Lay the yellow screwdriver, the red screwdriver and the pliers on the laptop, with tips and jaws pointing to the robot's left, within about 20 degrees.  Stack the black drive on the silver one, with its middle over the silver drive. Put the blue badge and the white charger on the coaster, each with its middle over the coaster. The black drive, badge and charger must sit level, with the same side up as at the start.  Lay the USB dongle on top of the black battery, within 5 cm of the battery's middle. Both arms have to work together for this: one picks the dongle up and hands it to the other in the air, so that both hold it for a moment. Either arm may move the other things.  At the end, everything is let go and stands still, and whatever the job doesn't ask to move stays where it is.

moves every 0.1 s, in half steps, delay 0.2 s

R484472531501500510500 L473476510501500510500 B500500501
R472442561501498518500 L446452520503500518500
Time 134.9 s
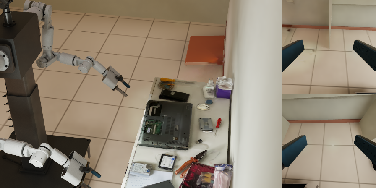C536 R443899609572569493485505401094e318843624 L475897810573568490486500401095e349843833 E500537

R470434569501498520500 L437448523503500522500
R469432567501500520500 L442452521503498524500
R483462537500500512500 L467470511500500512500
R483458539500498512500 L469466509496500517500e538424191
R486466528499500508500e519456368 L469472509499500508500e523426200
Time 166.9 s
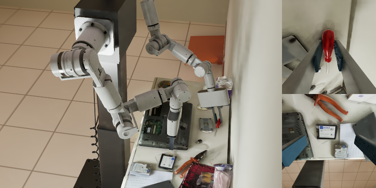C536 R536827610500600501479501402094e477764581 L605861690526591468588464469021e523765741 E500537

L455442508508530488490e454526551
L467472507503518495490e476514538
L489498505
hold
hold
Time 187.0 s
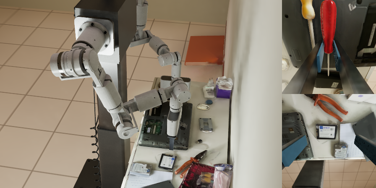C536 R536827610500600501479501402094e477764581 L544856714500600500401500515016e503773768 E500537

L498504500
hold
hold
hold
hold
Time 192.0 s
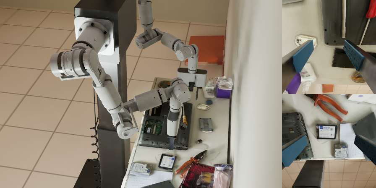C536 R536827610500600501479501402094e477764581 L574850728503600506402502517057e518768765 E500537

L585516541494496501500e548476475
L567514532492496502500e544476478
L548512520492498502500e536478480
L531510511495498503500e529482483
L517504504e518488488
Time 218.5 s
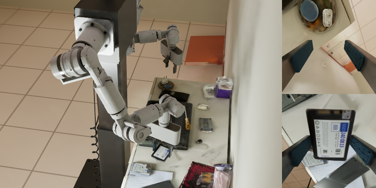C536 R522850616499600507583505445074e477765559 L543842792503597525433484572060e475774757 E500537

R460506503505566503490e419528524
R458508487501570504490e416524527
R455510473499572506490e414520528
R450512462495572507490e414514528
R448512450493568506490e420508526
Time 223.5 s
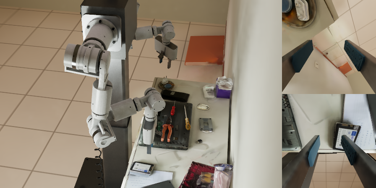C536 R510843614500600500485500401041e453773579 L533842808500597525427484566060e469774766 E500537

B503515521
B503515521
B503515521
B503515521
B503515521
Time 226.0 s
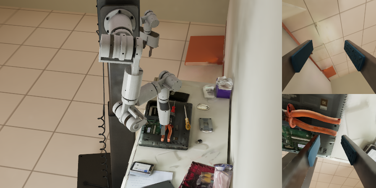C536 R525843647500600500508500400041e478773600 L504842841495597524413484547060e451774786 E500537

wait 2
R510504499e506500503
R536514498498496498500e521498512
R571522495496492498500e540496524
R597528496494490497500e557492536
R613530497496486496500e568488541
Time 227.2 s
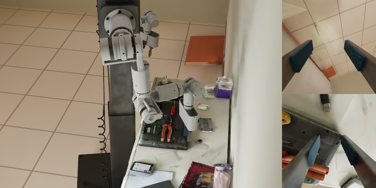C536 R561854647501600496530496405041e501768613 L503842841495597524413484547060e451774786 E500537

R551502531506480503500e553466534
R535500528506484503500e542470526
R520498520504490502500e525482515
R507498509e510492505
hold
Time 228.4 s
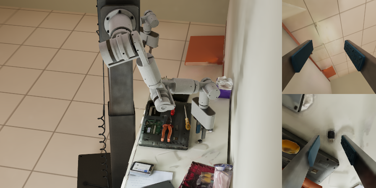C536 R574857654500600501545501411041e516760622 L503842841495597524413484547060e451774786 E500537

R500524500e518498482
R502522500e522496480
R502518498
R500516500
R500514500
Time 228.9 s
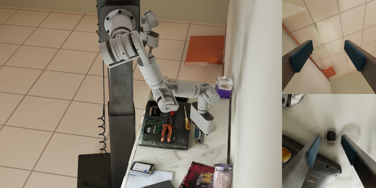C536 R573864653500600501543501410041e519759620 L503842841495597524413484547060e451774786 E500537

R502508500500500500460
R502502500500500500460
R500500500500500500471
R498500500500500500483
R500498500500500500483
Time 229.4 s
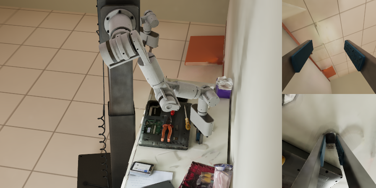C536 R573866653500600501544501410018e520759620 L503842841495597524413484547060e451774786 E500537

R500498500500500500483
R500460500
R500420500
R481420524511496511490e500506482
R467430549520492522490e526492485
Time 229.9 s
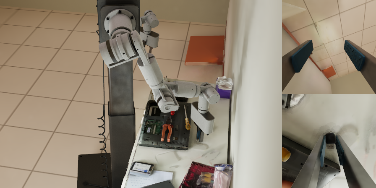C536 R574857653500600501543500410018e519759619 L503842841495597524413484547060e451774786 E500537

R467432551522490524490
R468430553524488525490
R483460530515494514490
R497490508
hold
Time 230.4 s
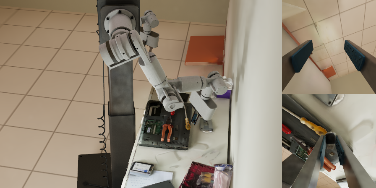C536 R567840665481596518548525416018e522758618 L503842841495597524413484547060e451774786 E500537

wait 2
R493500505502500502490e502498500
R474500519509500509490e498500502
R452500539518498516490e492504503
R432496559530498523490e486508503
R420488572538500526490e480512500
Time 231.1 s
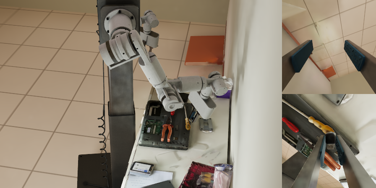C536 R561841669474594524547534418018e521758618 L503842841495597524413484547060e451774786 E500537

R415474582543504529490e474516499
R417458588551506529490e470516501
R427444589555510530490e468516501
R443432583557516528490e468516501
R464422573558520524490e466516501
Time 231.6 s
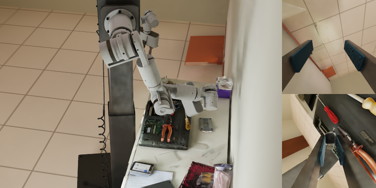C536 R539832692454564562529577442018e515762618 L503842841495597524413484547060e451774786 E500537

R484418559556524522490e468514501
R503420545552528517490e468512501
R517426528547530515490e468512501
R527436513541530512490e472510499
R532448501535530508490e476508500
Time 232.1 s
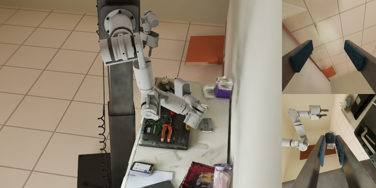C536 R537810706466515593504599486018e507766618 L503842841495597524413484547060e451774786 E500537

R531462493528526505490e480506500
R525474491520520504490e486504499
R515484493510512503490e492502499
R504494496e498500500
hold
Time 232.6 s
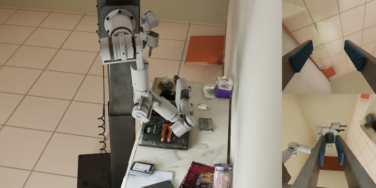C536 R544801705486492599499600508018e502767618 L503842841495597524413484547060e451774786 E500537

hold
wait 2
L501504490498500500500e498500496
L505518466488496497500e505500492
L511532435476490496500e511502489
L518540401466484497500e522502486
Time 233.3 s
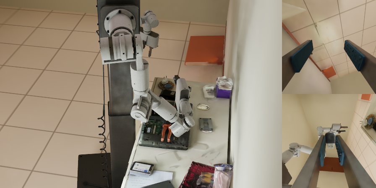C536 R544801705486491599499600508018e501768618 L503844838495598520413486547060e452774785 E500537

L527542370458480498500e528502483
L534536345450478497500e532502479
L542524323442476498500e537500474
L550504308436474499500e541500474
L557478299432474501500e541498472
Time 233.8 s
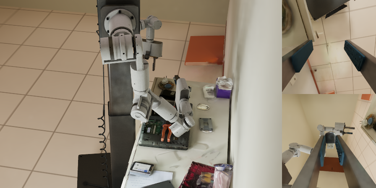C536 R544801705486491599499600508018e501768618 L511854800498597477405505530060e458774780 E500537

L563452297429474503500e541496470
L566426308429476505500e541494470
L564404324431480505500e541492470
L562388344433484505500e537492472
L558380367435488505500e537490476
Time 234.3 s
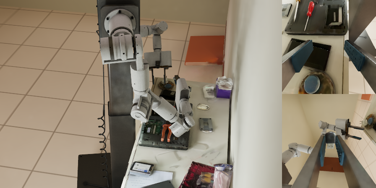C536 R544801705486491599499600508018e501768618 L527840747507562422401511500060e469773772 E500537

L551380393441490506500e533490475
L545388418451492505500e527490477
L534406441459494504500e520492482
L522430460470496503500e513494487
L512458479484498500500e507496493
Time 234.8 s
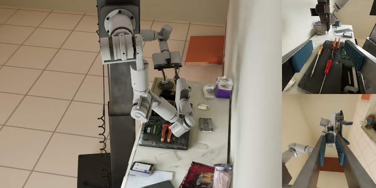C536 R544801705486491599499600508018e501768618 L540810720513516402401502487060e476771766 E500537

L505484494e504498498
hold
hold
hold
hold
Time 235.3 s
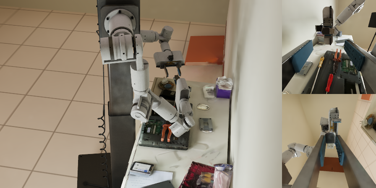C536 R544801705486491599499600508018e500767619 L542805717514509401401501486060e477770764 E500537

R498476520 L509464469
R496452538 L516428439
R495464530 L511448455e482498478
R496482516e494502495 L502480482
R499492506e499504488 L499494494500500500460
L500500498500500500460e495504510
L500500500500500500460e497504510
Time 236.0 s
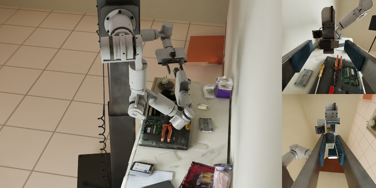C536 R543793711486491599499600509018e496767622 L544794709514509401401501486049e475770758 E500537

L498500502500500502465
L500500500500500500467
L500500500500500500467
L500500500500500500467
hold
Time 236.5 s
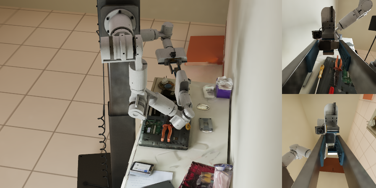C536 R543793711487491599498600509018e496767622 L544794708513509401401500486035e475770759 E500537

hold
hold
hold
R500500500502500500521
R500500500502500500521
R500500500500500500515
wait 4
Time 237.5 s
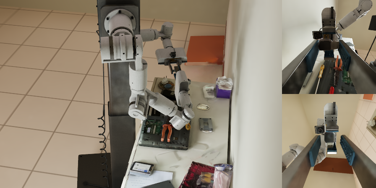C536 R543793711486491599498600509038e497767621 L544794708514509401401501486035e474770760 E500537

R501500488 L499498508
R502500478 L499498514
R504502476 L498498516e486512537
R503502488 L499498508e480514542
R505466472e483512474 L495470514
R507432448e469518465 L496438524
R500460466 L499462514e492506519
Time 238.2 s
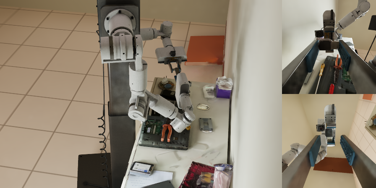C536 R544790705487490599498600509038e496768619 L543791712514509401401500486035e472772765 E500537

R499492492 L500492504e492506521
hold
hold
hold
L498506496504502500490e504500502
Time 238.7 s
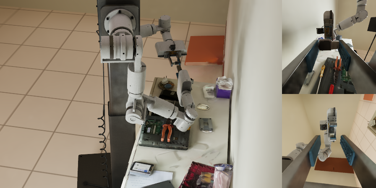C536 R545785700487490599498600509038e493770615 L543786714514509401401501486035e472773768 E500537

L493526489512510499490e511500511
L488554483524518496490e520502520
L484578482535526494490e527502527
L481600490545532491490e537500534
L481618508556536486490e540500536
L483628530562540480490e542496539
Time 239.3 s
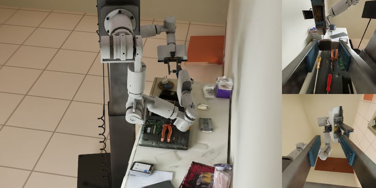C536 R545785700487490599498600509038e493770615 L539803710496534406400506507035e477773773 E500537

L492628556565542475490e546494541
L506622579567544471490e546492539
L522608599568546469490e548488537
L539588609566546467490e545486535
L551564608560542466490e539486530
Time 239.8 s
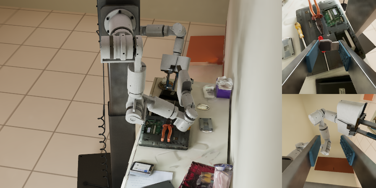C536 R545785700487490599498600509038e493770615 L539837727481585451415511552035e488771783 E500537

L558540598552538467490e531488527
L554524582541534472490e526488521
L544512561530526479490e519490514
L527504535517514488490e511494507
L511500511506506497490e506496503
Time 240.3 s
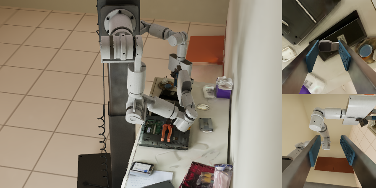C536 R545785700487490599498600509038e493770615 L552848751498600497440501580035e497768790 E500537

hold
hold
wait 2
L494510501
L490520503
L490524503
